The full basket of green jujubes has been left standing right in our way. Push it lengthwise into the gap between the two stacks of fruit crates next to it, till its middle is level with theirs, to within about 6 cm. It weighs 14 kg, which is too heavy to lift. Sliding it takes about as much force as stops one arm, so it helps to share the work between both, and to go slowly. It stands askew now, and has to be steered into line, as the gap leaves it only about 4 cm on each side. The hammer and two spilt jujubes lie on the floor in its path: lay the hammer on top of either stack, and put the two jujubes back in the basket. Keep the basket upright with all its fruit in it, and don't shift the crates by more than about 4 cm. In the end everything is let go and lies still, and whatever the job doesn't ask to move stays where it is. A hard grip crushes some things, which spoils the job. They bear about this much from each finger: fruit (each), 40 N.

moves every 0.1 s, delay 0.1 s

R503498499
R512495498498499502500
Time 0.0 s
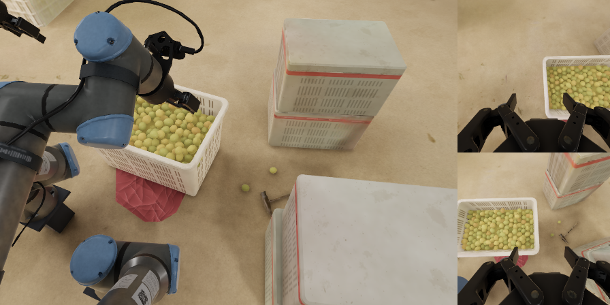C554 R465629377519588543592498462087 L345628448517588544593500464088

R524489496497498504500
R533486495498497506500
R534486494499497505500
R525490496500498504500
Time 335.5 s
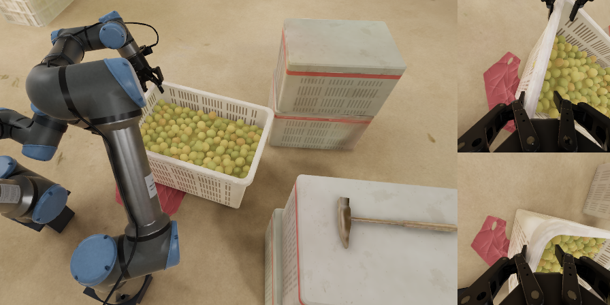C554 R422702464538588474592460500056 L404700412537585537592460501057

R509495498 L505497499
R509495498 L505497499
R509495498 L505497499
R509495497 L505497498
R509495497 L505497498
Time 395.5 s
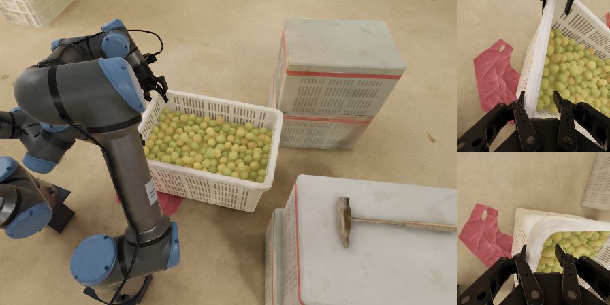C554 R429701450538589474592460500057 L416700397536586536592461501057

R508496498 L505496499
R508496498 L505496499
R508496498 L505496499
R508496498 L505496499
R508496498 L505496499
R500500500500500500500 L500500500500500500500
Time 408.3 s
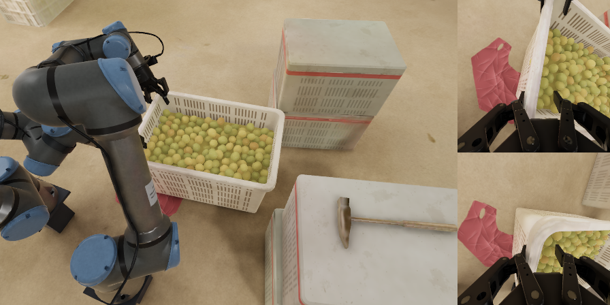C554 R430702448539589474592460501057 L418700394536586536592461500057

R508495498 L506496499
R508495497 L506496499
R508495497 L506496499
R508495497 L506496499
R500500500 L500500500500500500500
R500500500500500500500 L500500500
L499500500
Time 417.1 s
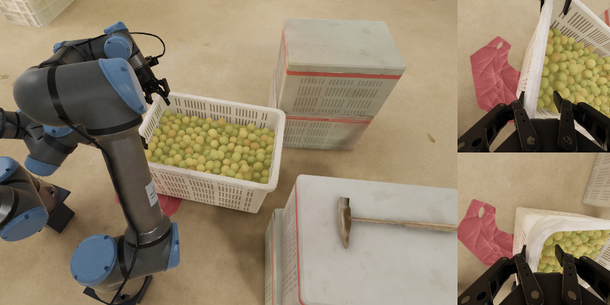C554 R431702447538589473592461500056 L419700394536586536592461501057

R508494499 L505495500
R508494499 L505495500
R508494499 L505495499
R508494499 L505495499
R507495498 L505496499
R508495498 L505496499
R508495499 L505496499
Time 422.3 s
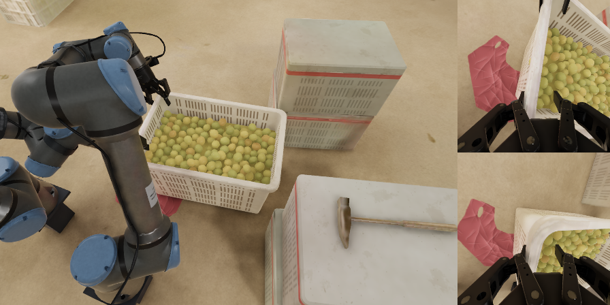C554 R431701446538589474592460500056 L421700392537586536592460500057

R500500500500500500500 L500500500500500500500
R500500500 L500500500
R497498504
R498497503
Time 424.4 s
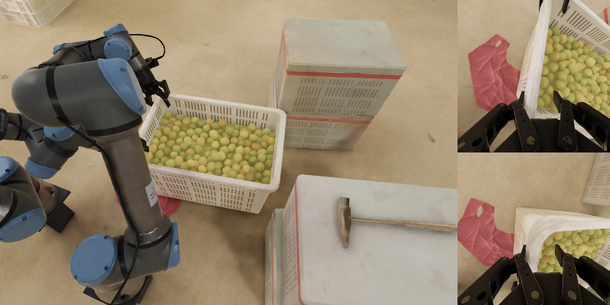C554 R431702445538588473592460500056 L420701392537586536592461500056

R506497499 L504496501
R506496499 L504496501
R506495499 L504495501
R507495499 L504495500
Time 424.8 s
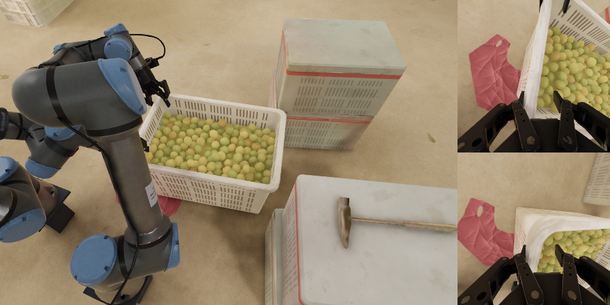C554 R431702445538588473592460500056 L420701392536586536592461501057

R507494498 L505494500
R507494498 L505494500
R508494499 L505493501
R508494499 L505493501
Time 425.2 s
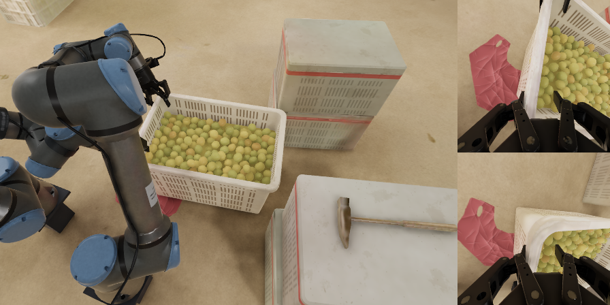C554 R431702445538588473592460500056 L421701391536586536592462501057

R508493499 L505493501
R508494499 L505493501
R508494498 L505493500
R508494498 L505494500
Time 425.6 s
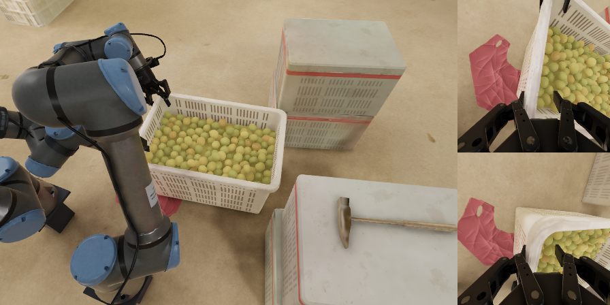C554 R431702445538588473592460500056 L421701391536586535592462501057

R507495498 L505495500
R507496498 L505496500
R507496498 L505496500
R508496498 L505495500
R508495498 L506495500
R508495498 L506495500
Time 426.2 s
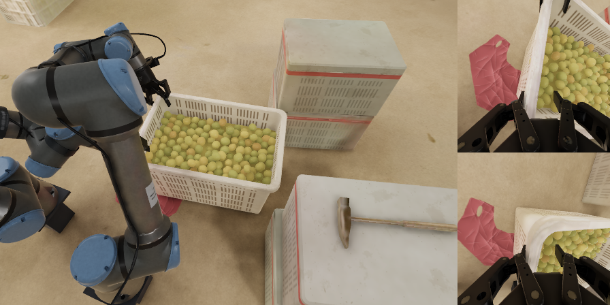C554 R432701445538589473592460500057 L421700391536586536592462501057

R507496497 L506495499
R500500500500500500500 L500500500500500500500
R500500500
R497504501 L498499504
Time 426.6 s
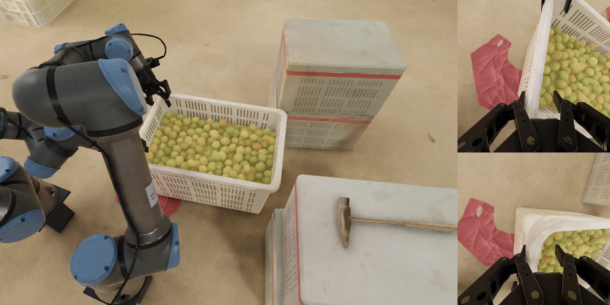C554 R432703445538588473592460500056 L420701391535587536593462501056

R494501504 L499498503
R494500504 L499499503
R496500503
hold
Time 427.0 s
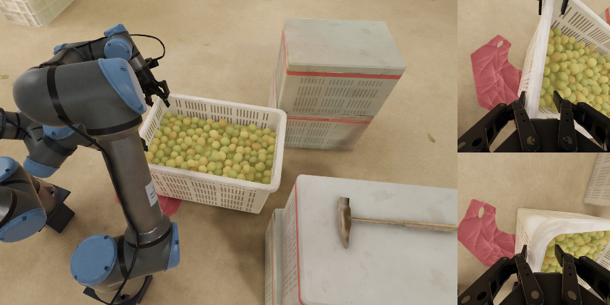C554 R430703446538589473592460500056 L419701392536586536592462501056

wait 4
R501499499500500499500 L500500500501500499500
R502498499500499498500 L501501500501501498500
R503498498 L501502499
R503497497 L502502499
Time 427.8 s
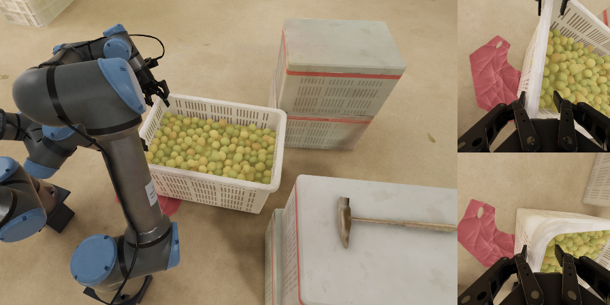C554 R430703446539588473591459500056 L420701392537586536592460500056

R503496497 L502502500
R503496498 L502502500
R504497498 L502500500
R504497498 L502498500
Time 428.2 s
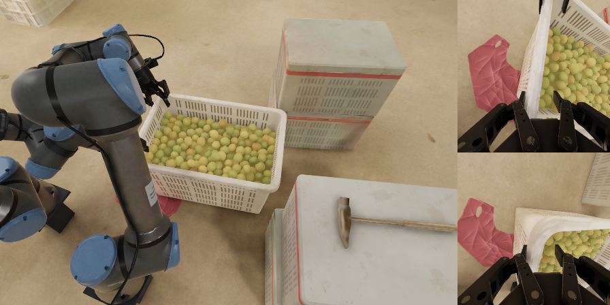C554 R431702445540588473591459500056 L420702392537586536592460500056

R504498499 L503497500
R504498499 L503497500
R505497499 L503497499
R506497499 L503497500
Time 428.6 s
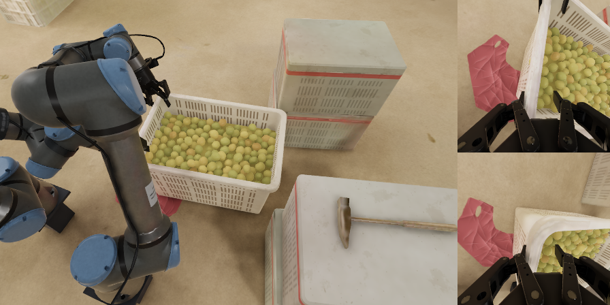C554 R431702445540588473591459501056 L421701392537586536592460500056

R506497499 L503496500
R507496499 L504496500
R507495499 L504495500
R507495499 L504495500
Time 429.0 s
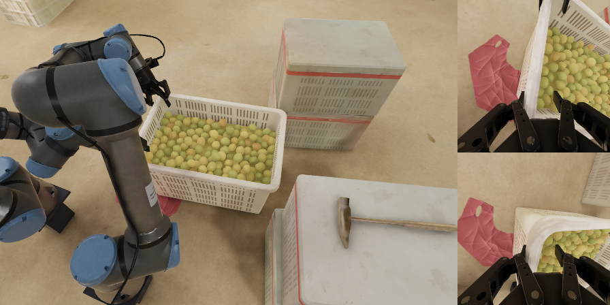C554 R431702445539588473591459501056 L421701392536586536592461500057

R507494499 L505494500
R508494498 L505494499
R508493498 L505493499
R508493499 L505493500
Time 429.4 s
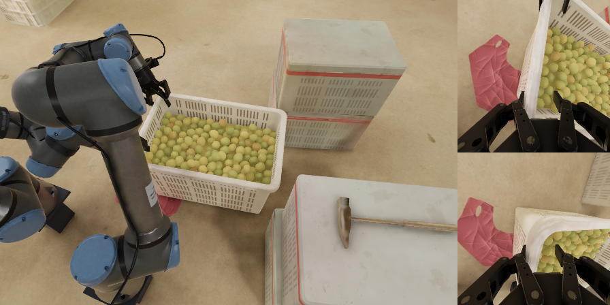C554 R432702445539588473591460501056 L421701392536586536592462500057

R508494499 L505494500
R508494499 L505493500
R508494499 L505494500
R508494499 L505494500
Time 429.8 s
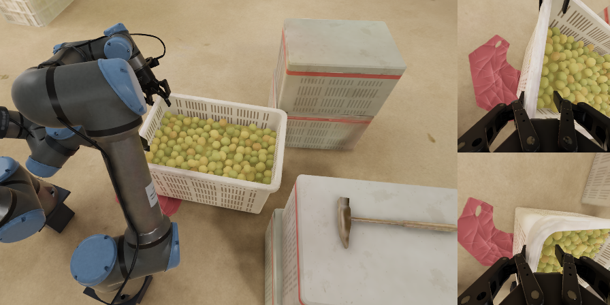C554 R432702445539588473591460501056 L421700392536586536592462500057

R508495498 L505495500
R508495498 L505495499
R508495498 L505495499
R508495498 L506495499
R508495498 L506496499
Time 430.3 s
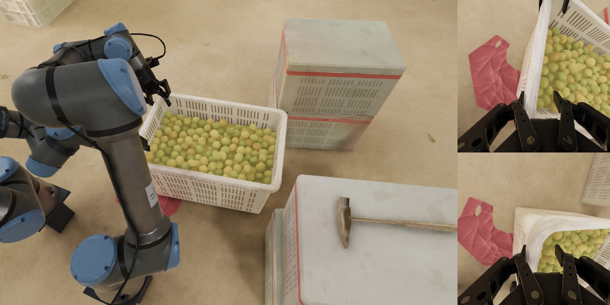C554 R432701445539588473591460501056 L421700391536586536592462500057

R508495498 L506496499
R509495498 L506495499
R508495498 L506495499
R509495498 L506496499
R508495498 L506495499
R508495498 L507496499
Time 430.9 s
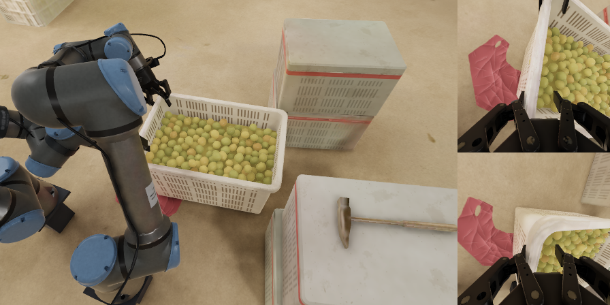C554 R432701445539588473591460501056 L422700391536586536592462500057

R508495498 L506496499
R500500500 L500500500500500500500
R500500500 L500500500
R497498504 L497500501
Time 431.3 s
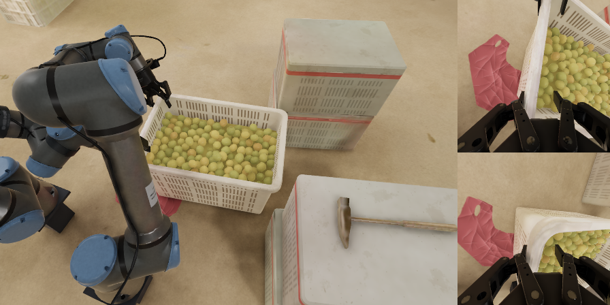C554 R432703445539588473591460501056 L422700391535586536592462500057

R498496503
R497499502
hold
hold
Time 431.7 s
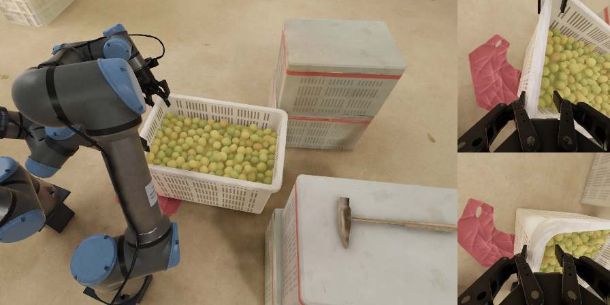C554 R431702446540588473591459500056 L421700391536586536592461500056

hold
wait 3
R501499499500500501500 L500501499500500499500
R502498498 L501502499500500498500
R504498497 L501503499
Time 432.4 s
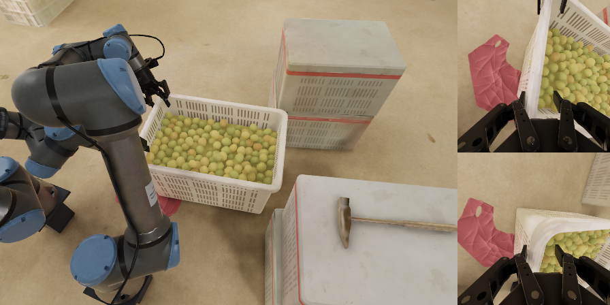C554 R431703445540588473591459500056 L421700391536586536592461500056

R504497497 L501504499
R504498498 L501502499
R504498499 L502500499
R504499499 L503498500
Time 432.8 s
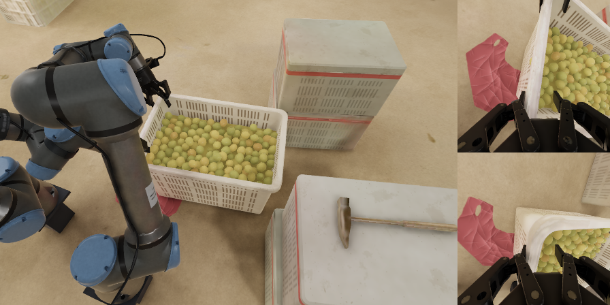C554 R432702444539588473592460500056 L421701391538585536591460500056

R505499499 L503498500
R506498499 L503498500
R507498499 L503498500
R508497499 L503497500
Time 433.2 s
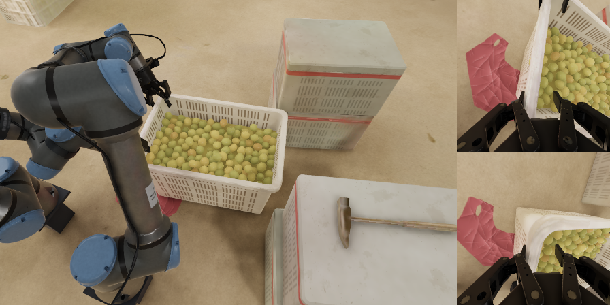C554 R432702444538588474592460501056 L422701391537586536592460500056

R508497499 L504496500
R508496499 L504496500
R508496499 L504495500
R509495499 L505495500
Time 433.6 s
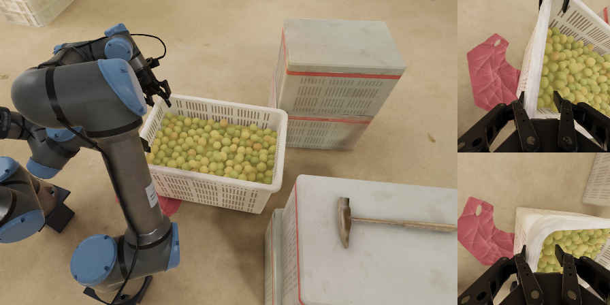C554 R432702444538588473592460501056 L422701391536586536592461501057

R509495499 L505494500
R509495499 L505494500
R509494499 L505494500
R510494499 L505494500
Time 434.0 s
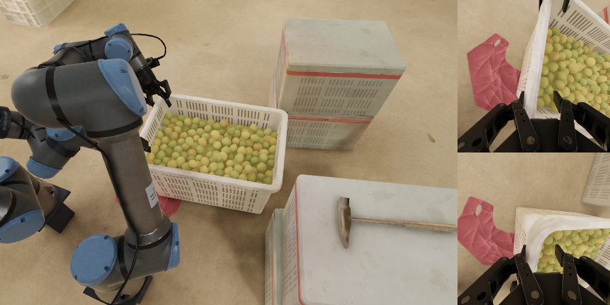C554 R432701444538588473592460501057 L422701391536586536592461501057

R510494499 L505494500
R510495499 L505494499
R510495498 L506494499
R509495498 L505495499
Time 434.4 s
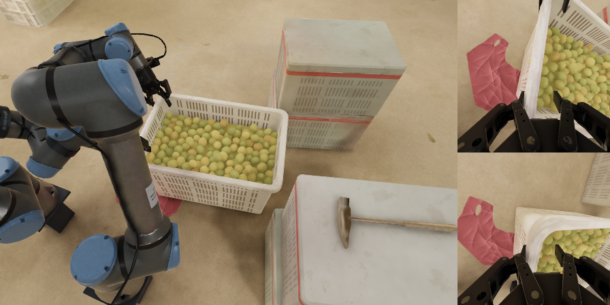C554 R432701444538588473592461501057 L422700391536586536592461501057

R509496499 L505495500
R509496499 L505496500
R509496499 L505496500
R510496498 L505496499
R509496498 L506496499
R510496498 L506496499
R510496499 L506495499
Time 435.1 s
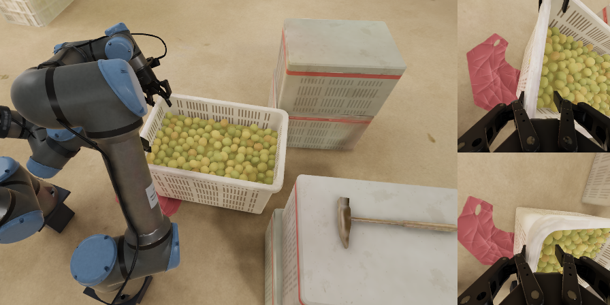C554 R433701444538589473592461500057 L423700390536586536592461501057

R500500500500500500500 L500500500500500500500
R500500500 L500500500
R503498499 L497499504
R496503504 L498499503
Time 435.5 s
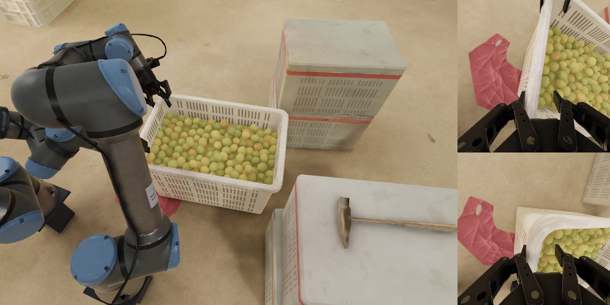C554 R432702444538589473592461500056 L421701390535586536592462501056

R496502503 L497500503
R497501503
hold
hold
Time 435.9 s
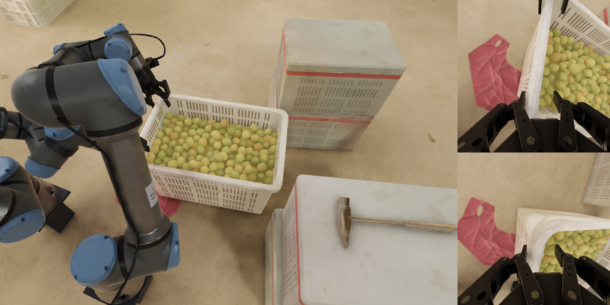C554 R431702445538589474592461500056 L421700391536586536592461501056

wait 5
R502500499500500499500 L501501500
R503500499500500498500 L502502500501501498500
R504500498 L503503500
R504500497 L503504499
R504500497 L503502499
R505498499 L503500499
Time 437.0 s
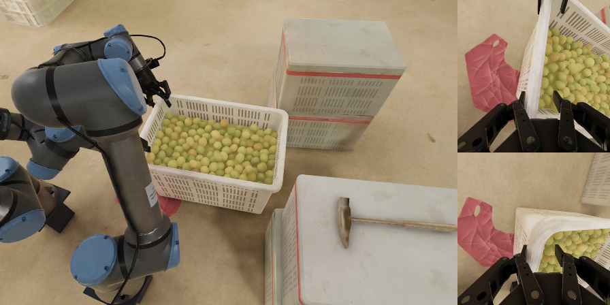C554 R432702444540588473591459501056 L422701391538585536591459500056

R504497499 L502498500
R504497499 L502498500
R505497499 L502497499
R506497499 L503496499
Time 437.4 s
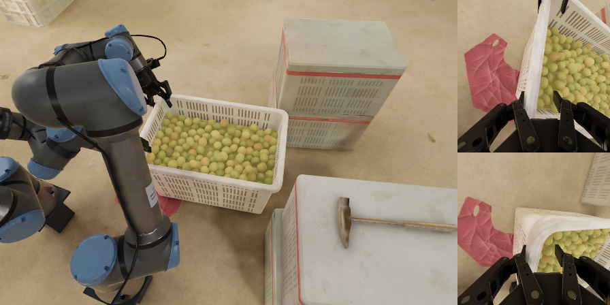C554 R433702444539588473591459501056 L423701391538585536592460500056

R506496499 L504496499
R506496499 L504496500
R507495499 L504495500
R507495499 L505495499
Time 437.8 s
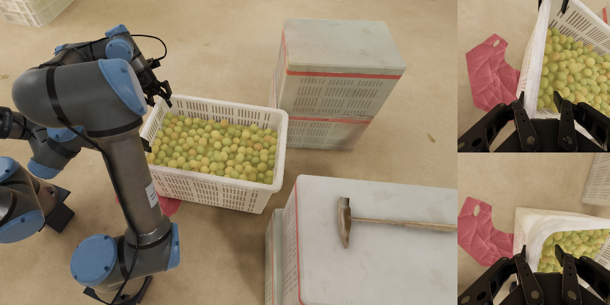C554 R433702444539588473591460501056 L423701391537586536592461500057

R507494499 L505494499
R507494499 L505494499
R508494499 L505494500
R508494499 L505494500
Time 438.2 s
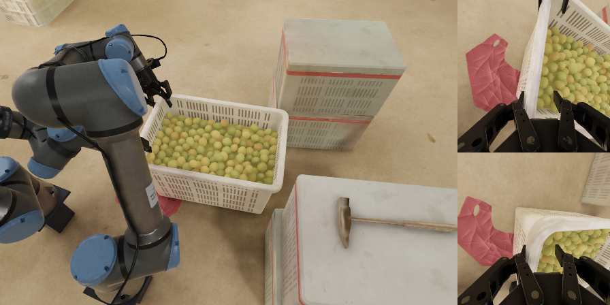C554 R433702444539588473591460501056 L423701391537586536592461500057

R508493499 L505493500
R508493499 L506493500
R508493499 L506493499
R507495499 L505494499
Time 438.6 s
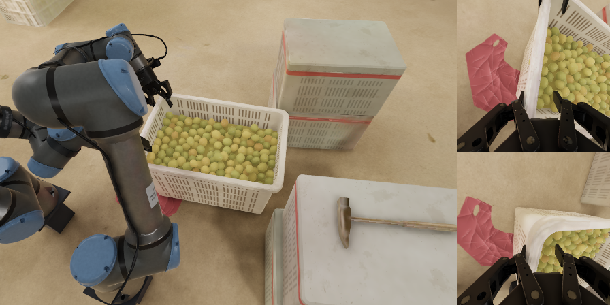C554 R433702444539588473592460501056 L423700391537586536592461500057

R507495499 L505495499
R507495499 L505495499
R507495499 L505496499
R508496498 L505496499
R508496498 L506496499
R507496498 L506496499
R508495498 L506495498
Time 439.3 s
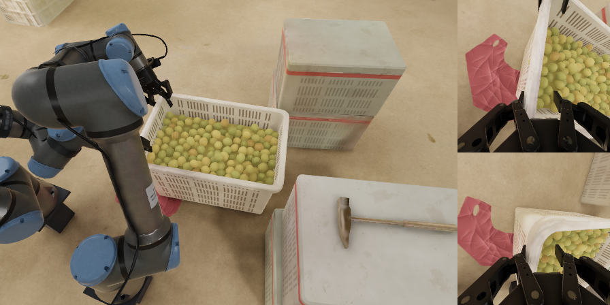C554 R434701444539588473592460501056 L423700391537586536592461500057

R508495498 L506495498
R507495498 L505495498
R507496498 L505496499
R507496498 L505496499
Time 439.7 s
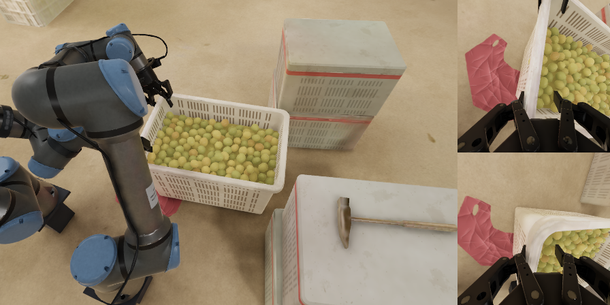C554 R434701444539588473592460501056 L424700390537586536592461500057

R507496498 L505496499
R507496498 L505496499
R507496498 L506496499
R508496498 L506496499
R500500500 L500500500500500500500
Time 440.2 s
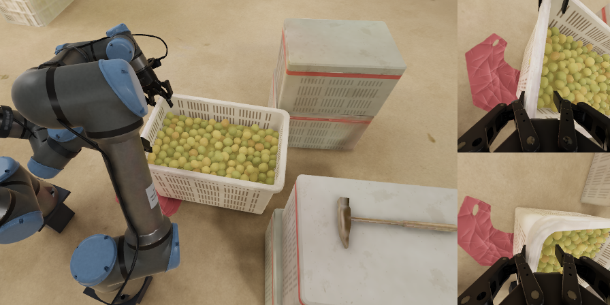C554 R434702444539588473592460501056 L423700390536586536592461500057

R500500500500500500500 L500500500
L496500503
L498500503
L497500502
